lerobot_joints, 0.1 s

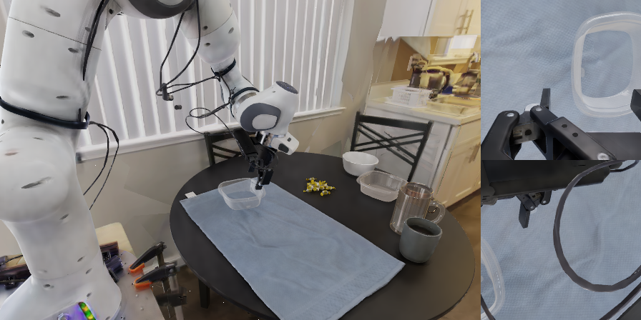R joints -5 22 15 -122 22 142 9, 551 151 149, -6 32 -94, 29 91 29, 81. Camera 51 -501 582, 51 76 -40, 83 -56 1
{"j1.pos": -5.2, "j2.pos": 22.3, "j3.pos": 15.4, "j4.pos": -122.4, "j5.pos": 22.1, "j6.pos": 141.6, "j7.pos": 8.9, "grip.pos": 92}

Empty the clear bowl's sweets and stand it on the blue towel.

{"done": true}
